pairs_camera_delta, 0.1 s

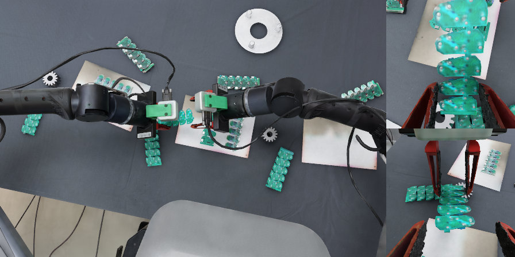R 7 -38 807, -83 11 55, -2 -99 17, 58. L -70 -23 842, 56 11 82, 3 99 -15, 36. Camera 919, 0 -15 -99

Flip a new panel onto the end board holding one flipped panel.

R: position x=-20 y=+8 z=+13 rotation rx=-0.4 ry=-0.2 rz=-0.5 grip=-4 | L: grip=-11
